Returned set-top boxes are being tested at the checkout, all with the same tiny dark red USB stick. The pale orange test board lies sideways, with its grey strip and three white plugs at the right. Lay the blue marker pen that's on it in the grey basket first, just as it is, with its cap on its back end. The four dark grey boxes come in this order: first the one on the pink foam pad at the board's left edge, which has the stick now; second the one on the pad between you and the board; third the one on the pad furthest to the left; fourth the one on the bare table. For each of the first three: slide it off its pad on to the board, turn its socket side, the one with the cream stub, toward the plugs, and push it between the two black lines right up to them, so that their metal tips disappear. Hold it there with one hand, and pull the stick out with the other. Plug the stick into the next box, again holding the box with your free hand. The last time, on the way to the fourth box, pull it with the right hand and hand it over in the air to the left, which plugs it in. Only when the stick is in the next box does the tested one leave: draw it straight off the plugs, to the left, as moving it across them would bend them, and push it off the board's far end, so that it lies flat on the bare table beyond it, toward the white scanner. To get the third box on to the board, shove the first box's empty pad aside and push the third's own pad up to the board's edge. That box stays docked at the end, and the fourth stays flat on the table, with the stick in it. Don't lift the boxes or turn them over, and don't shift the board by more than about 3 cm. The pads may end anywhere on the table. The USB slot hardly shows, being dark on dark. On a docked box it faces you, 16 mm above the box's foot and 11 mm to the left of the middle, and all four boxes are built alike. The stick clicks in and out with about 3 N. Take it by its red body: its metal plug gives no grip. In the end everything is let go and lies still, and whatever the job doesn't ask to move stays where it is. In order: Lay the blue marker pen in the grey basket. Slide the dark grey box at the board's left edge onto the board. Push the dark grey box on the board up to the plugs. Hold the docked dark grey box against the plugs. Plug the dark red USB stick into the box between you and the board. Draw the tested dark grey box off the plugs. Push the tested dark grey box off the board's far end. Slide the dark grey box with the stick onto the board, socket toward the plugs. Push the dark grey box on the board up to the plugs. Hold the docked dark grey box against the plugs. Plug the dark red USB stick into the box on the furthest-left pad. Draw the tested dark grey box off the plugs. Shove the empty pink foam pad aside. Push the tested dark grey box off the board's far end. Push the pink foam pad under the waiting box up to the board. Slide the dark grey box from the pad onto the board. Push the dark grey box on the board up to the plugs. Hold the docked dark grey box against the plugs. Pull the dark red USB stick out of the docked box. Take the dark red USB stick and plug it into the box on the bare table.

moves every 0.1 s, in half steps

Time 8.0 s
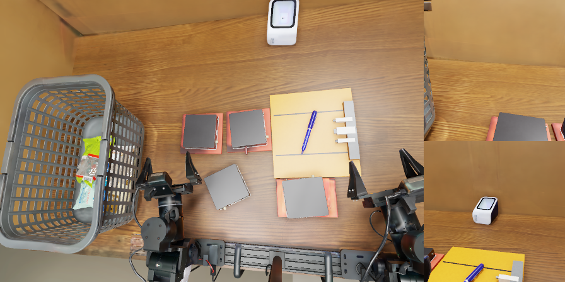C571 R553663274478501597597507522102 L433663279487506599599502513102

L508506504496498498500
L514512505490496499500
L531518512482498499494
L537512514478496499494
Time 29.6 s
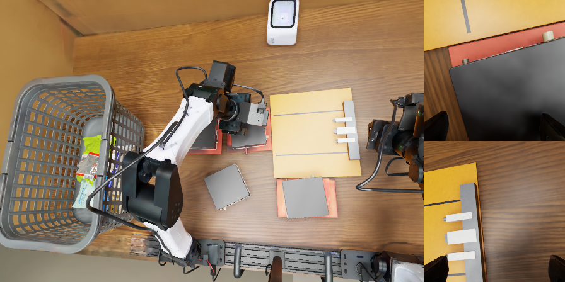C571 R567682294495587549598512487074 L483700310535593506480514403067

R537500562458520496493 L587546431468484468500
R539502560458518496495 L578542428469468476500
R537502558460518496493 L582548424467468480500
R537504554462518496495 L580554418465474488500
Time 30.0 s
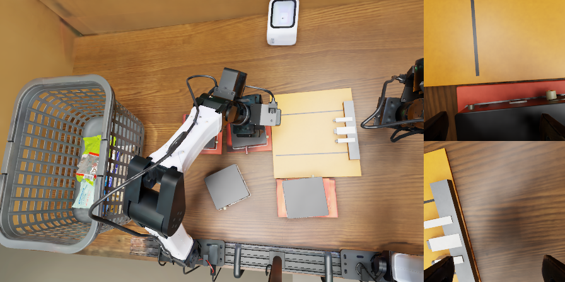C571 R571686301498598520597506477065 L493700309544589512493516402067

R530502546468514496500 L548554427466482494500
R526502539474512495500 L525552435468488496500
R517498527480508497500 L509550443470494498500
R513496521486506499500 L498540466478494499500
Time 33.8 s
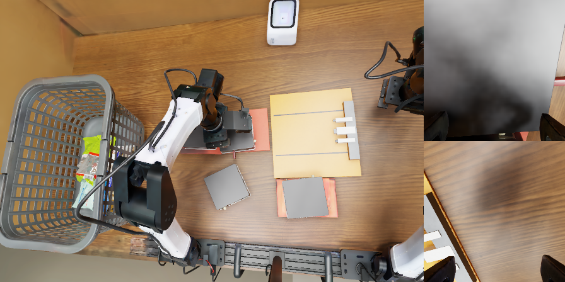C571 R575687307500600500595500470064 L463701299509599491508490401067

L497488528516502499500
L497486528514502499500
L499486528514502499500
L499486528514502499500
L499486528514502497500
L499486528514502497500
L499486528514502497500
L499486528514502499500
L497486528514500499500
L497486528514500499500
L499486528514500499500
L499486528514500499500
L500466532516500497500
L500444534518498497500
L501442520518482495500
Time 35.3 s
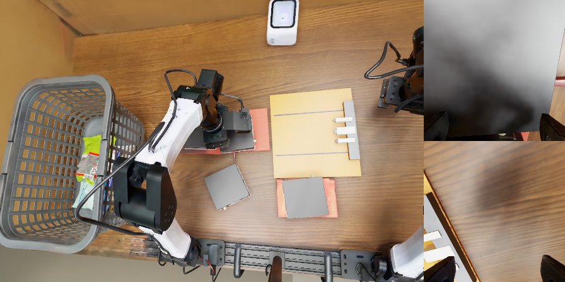C571 R575687307500600500595500470064 L463701299509599491508491401067

L501440510520466491500
L498442496523446489490
L500446494527432485490
L507448490527424483487
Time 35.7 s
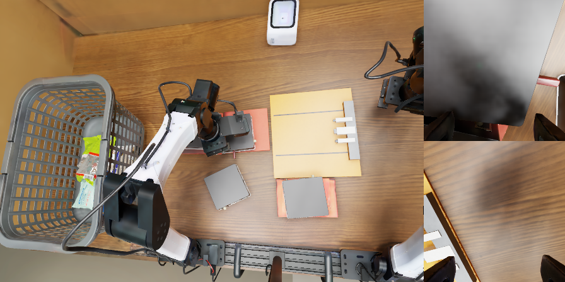C571 R575687307500600500595500470064 L462700294511599498530495405056

L515452487525422479491
L511454489525422479487
L508456492527420481491
L506454492527420481488
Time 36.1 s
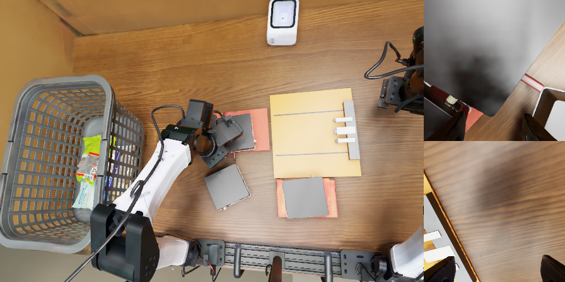C571 R575687307500600500595500470064 L460700287514598510564499423039

L508452492527420481492
L506458498525432483494
L502468506521444485500
L503480518519464489500
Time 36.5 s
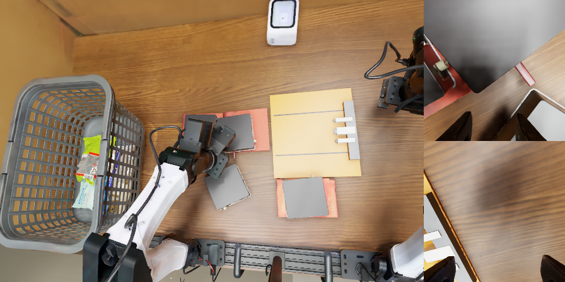C571 R575687307500600500595500470064 L460701282513597520584499446032

L507486526518478491500
L510478532518490493500
L510470530518494493500
L510468530516496495500
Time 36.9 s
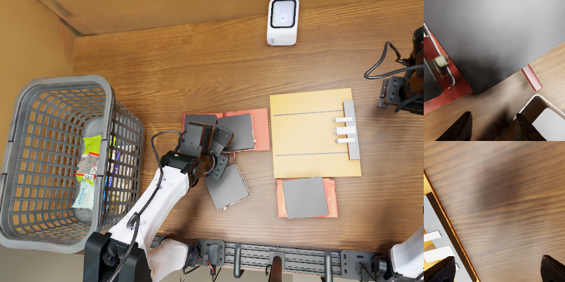C571 R575687307500600500595500470064 L459703282513597521587499451032

L510466530516498495500
L510464532516498495500
L510464532516498495500
L510466530516498495500
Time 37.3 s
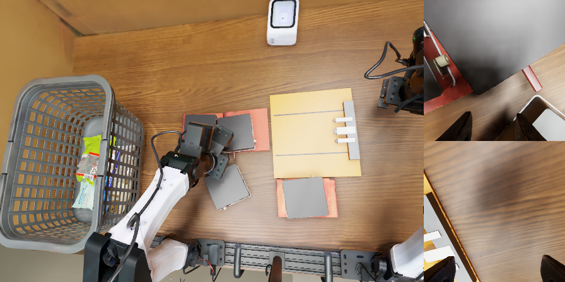C571 R575687307500600500595500470064 L460702282514596523588499452032

L509468528514500495500
L507474522512500497500
L505484514506500498500
L502492506
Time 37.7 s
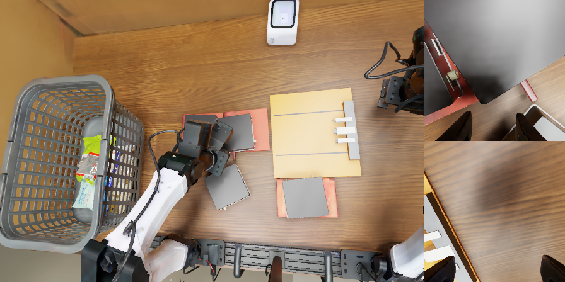C571 R575687307500600500595500470064 L461699285515595528588500452032

hold
hold
L498502498
L498502498
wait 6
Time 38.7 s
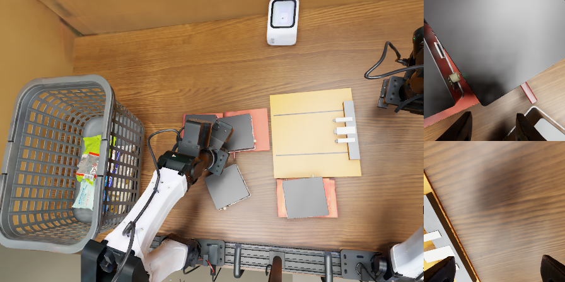C571 R575687307500600500595500470064 L461698286515595528588500452031

L494510498500512502500
L488518501498524502500
L490536499496522502500
L496552496496516500500
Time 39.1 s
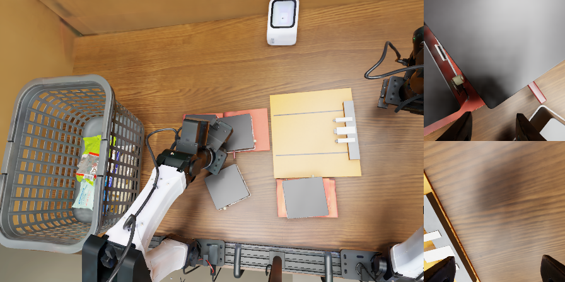C571 R575687307500600500595500470064 L460700287516595528585501447031

L502552496498510498500
L499554486496506498500
L497542482496504500500
L497538480494504500500
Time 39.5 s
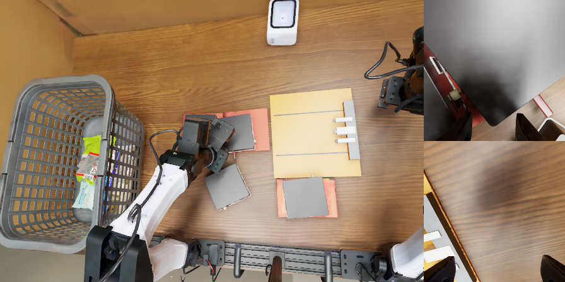C571 R575687307500600500595500470064 L460703288518594530583501445031

L497536482494504502500
L497536482492502502500
L497536482492502502500
L495536482492502502500
L495536482492502502500
L495536482492502502500
L497536482492502502500
L497536482492502502500
L497536482492502502500
L495536482492502502500
L495536482492502502500
L500500500500500500500
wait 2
